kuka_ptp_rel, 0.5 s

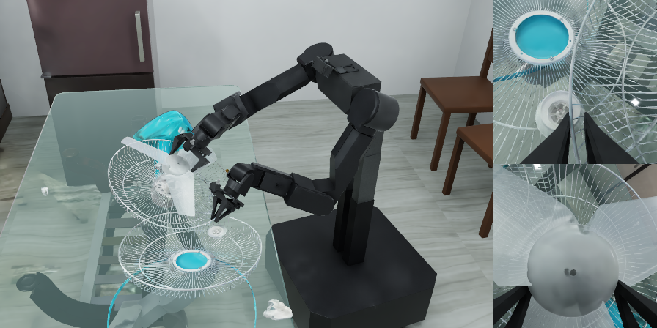R joints -67 0 59 -69 -21 -7 84, 619 42 209, 68 -3 -73, 51 -69 51, 86. L joints 27 2 -15 87 -14 36 -74, 550 191 68, 66 30 -68, 41 -91 0, 14. Camera 907 1487 1201, -28 -78 -56, -94 34 0

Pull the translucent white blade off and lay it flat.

R: PTP_REL {A1 -0.07, A2 -0.09, A3 0.11, A4 -0.15, A5 -0.05, A6 -0.15, A7 0.12}
R: GRIP(45.1)
L: GRIP(0.0)
